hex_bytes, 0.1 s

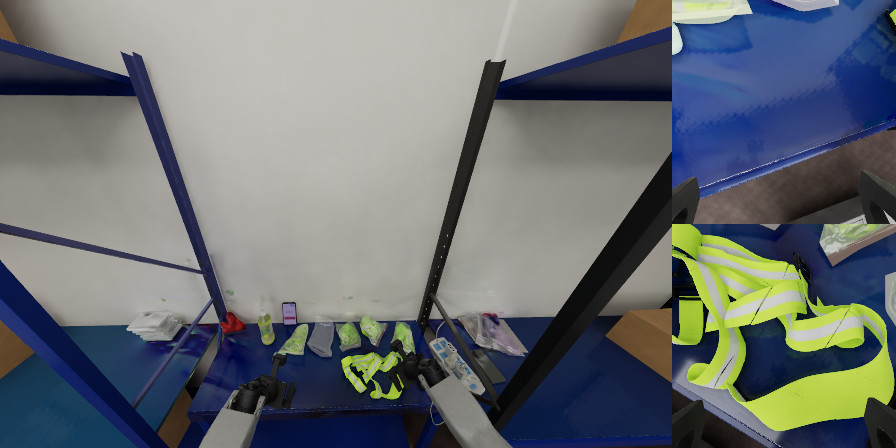R 253 856 446, -28 82 49, 85 -3 53, 89. L -192 842 378, 26 82 51, 95 -12 -29, 89. Base. Camera 1008, 0 42 91, 100 0 0

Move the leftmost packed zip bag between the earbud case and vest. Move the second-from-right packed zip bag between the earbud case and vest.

80080080080080080003180080080080080080000183E809801
